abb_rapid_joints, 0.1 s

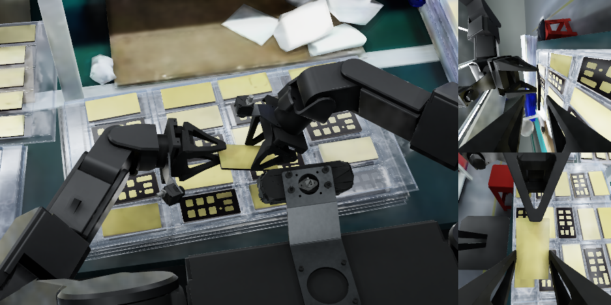R joints -58 26 69 -72 -58 49 50, 470 -23 114, -1 59 -81, 100 1 -1, 52. L joints 38 -27 -47 74 -59 -5 60, 473 43 125, 1 -97 -25, 0 25 -97, 36. Camera -355 150 1170, 62 -10 -78, -16 -99 0
T_ROB_R: MoveAbsJ [-58.4,25.7,68.7,-71.9,-58.4,48.5,49.6], vmax, fine, tool0;
T_ROB_R: g_MoveTo 52.4;
T_ROB_L: MoveAbsJ [38.0,-26.6,-47.2,74.0,-58.7,-5.0,59.8], vmax, fine, tool0;
T_ROB_L: g_MoveTo 35.7;

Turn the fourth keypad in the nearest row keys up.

T_ROB_R: g_MoveTo 45.6;
T_ROB_L: MoveAbsJ [38.0,-25.2,-48.0,73.6,-59.4,-5.4,59.0], vmax, fine, tool0;
T_ROB_L: g_MoveTo 33.2;
